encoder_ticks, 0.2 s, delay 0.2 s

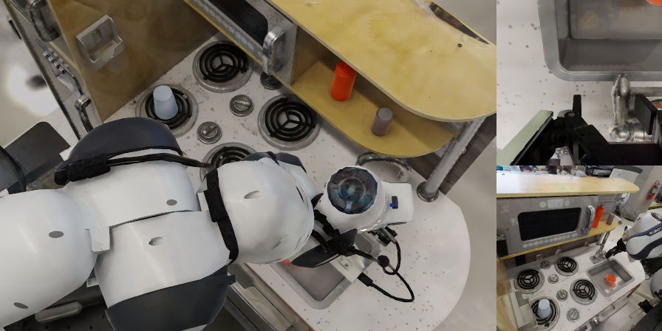R joints -30 66 10 -94 -16 176 -14, 666 -205 44, 30 2 -95, -6 100 0, 55. Camera 229 -361 1155, 29 32 -90, 74 -67 0
1706,2795,2165,979,1866,4048,1886,55

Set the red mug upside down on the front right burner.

1736,2706,2131,837,1877,4057,1936,80
